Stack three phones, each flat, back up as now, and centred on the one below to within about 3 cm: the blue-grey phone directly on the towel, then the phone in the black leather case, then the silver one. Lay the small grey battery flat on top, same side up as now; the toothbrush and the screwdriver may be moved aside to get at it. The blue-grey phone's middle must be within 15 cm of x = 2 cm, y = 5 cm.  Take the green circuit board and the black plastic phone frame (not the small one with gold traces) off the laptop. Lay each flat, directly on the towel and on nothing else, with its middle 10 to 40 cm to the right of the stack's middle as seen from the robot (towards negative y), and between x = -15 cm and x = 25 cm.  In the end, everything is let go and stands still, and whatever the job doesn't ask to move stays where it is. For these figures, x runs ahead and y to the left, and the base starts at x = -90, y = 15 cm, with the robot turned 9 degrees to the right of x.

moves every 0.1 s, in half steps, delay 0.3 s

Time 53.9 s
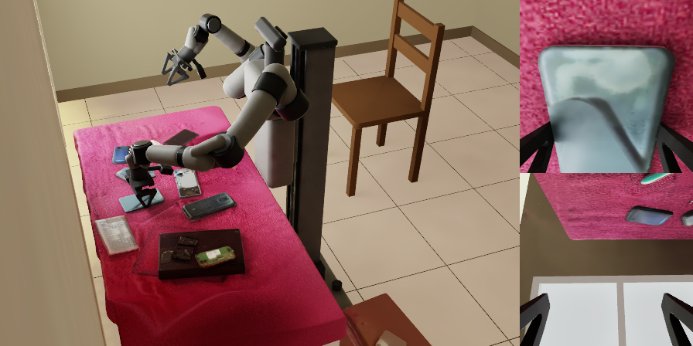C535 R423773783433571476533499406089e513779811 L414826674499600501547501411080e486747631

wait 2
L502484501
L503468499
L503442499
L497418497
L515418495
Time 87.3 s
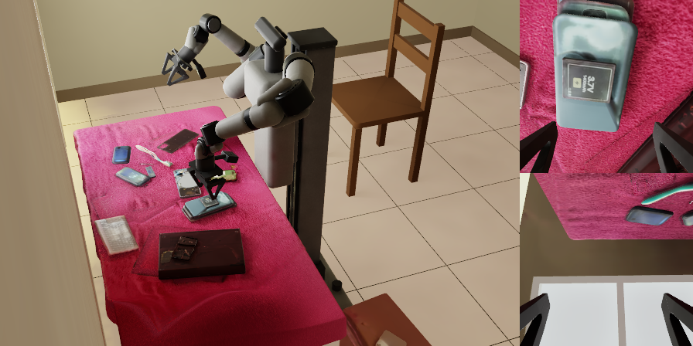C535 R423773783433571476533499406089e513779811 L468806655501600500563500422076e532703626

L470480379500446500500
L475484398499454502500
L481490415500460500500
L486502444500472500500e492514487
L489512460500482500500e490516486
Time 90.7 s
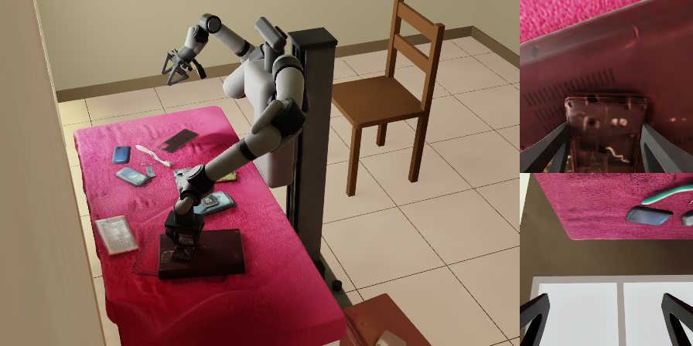C535 R423773783433571476533499406089e513779811 L456819611500600500598500481054e527714620

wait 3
L500482500
L500466500
L499442502
L502428507
L499438532502504501490
L498456554502508501490
L502480596502516501490
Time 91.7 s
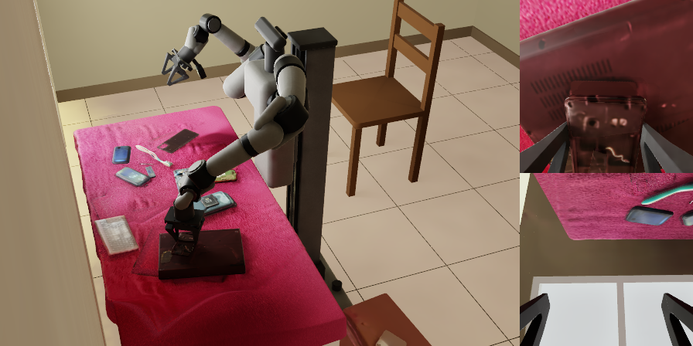C535 R423773783433571476533499406089e513779811 L456813611500600499598500481054e529712621

L508496622501518498490
L507502642501522498490
L501498642500524500490e479502499
L498498644499526502490e467506497
L503502643501524498490
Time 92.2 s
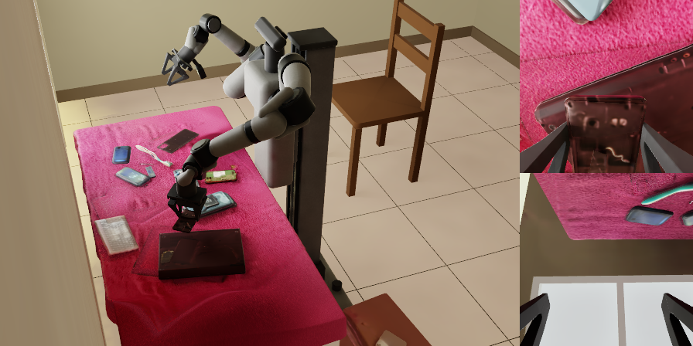C535 R423773783433571476533499406089e513779811 L457807632500600500596500471054e532707623

L506504644499524497490
L508504647499524497490
L509504649501526498490
L509506649501526496490
L508502653501526496490
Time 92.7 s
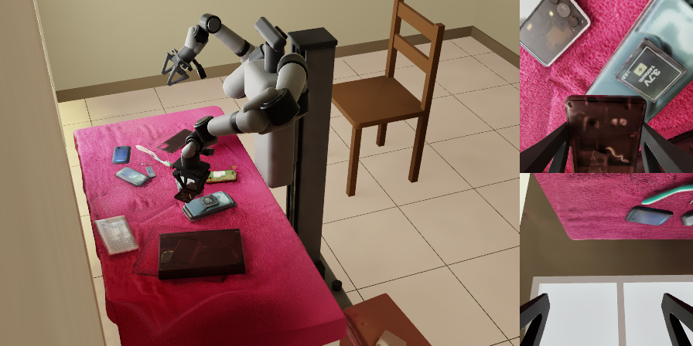C535 R423773783433571476533499406089e513779811 L456808667498600500588502453054e520709624

L511502655501526496490e383542550
L516504654501526496490e386546564
L515504651501526496490
L509504637499524497490
L506502621499520497490
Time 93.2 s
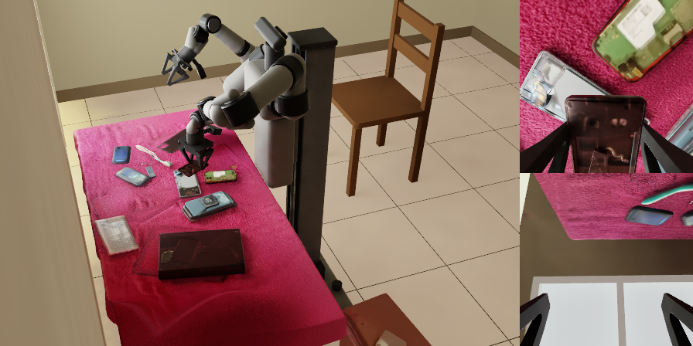C535 R423773783433571476533499406089e513779811 L457809699498600500579501438054e497715632

L512510593499516497490
L511514572499514497490
L509528546499508497490
L506536530
L506542513
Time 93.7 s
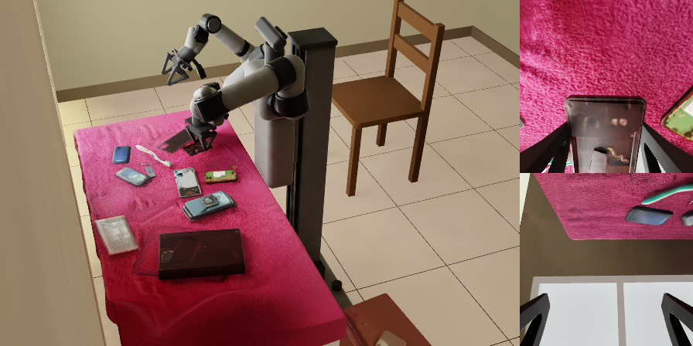C535 R423773783433571476533499406089e513779811 L458811730498600501566502425054e476724651

L501534509
L501518503
L502506501e499510497
Le499506496
hold
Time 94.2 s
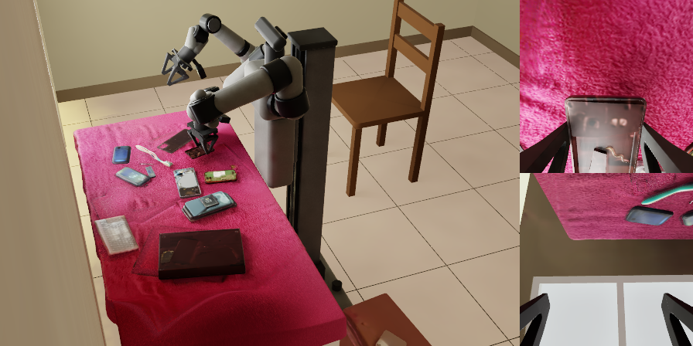C535 R423773783433571476533499406089e513779811 L459820737500600501564500423054e471730659

L503498497
L503498497
L501498496
hold
hold
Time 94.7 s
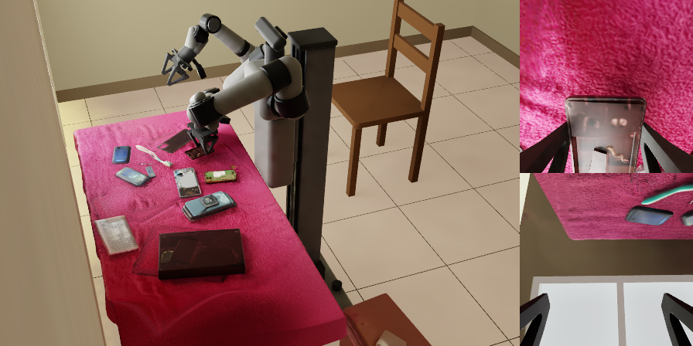C535 R423773783433571476533499406089e513779811 L459820738499600501563502423054e471732659

hold
L500510500
L500524500
L500528500
L502522505
L497508508504502501518
L499504504502502501518
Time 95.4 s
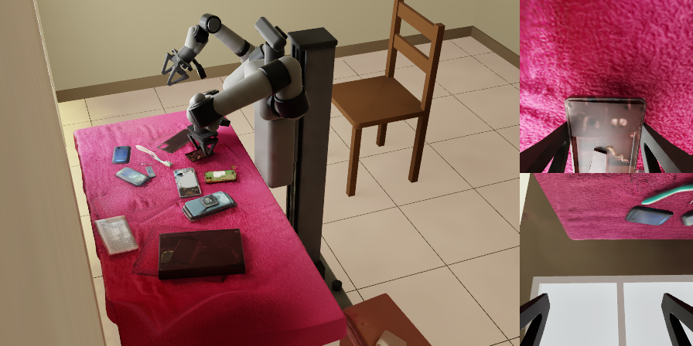C535 R423773783433571476533499406089e513779811 L459823737500600499564499423054e471733659

L497500503502502501516
L497500503
hold
hold
hold
